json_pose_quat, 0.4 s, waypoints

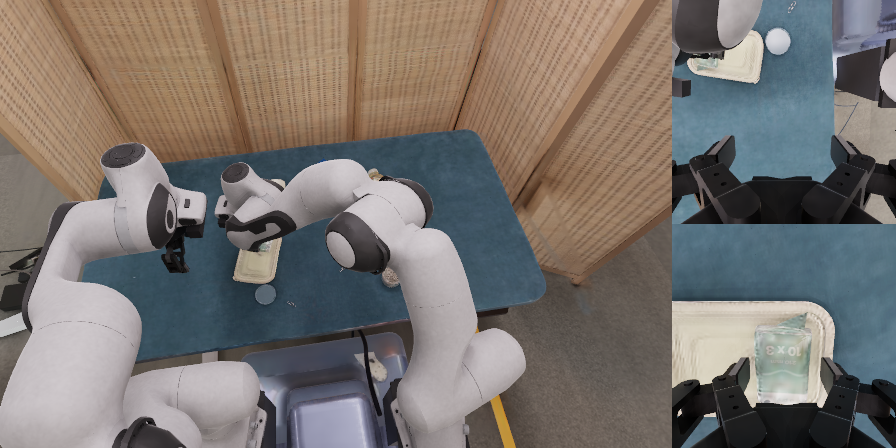R 503 193 35, 0 0 -100, 99 -16 0, 62. L 320 304 308, -1 0 -100, -100 0 1, 85. Camera -136 -11 1129, 53 -3 -85, -7 -100 0
{"right": {"position": [0.503, 0.193, 0.035], "rotation": [0.002, 0.762, 0.648, 0.000], "gripper": 0.062}, "left": {"position": [0.320, 0.304, 0.308], "rotation": [0.004, 0.705, -0.709, -0.005], "gripper": 0.085}}

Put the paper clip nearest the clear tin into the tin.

{"right": {"position": [0.474, 0.179, 0.071], "rotation": [0.000, 0.780, 0.626, -0.003]}, "left": {"position": [0.321, 0.303, 0.308]}}
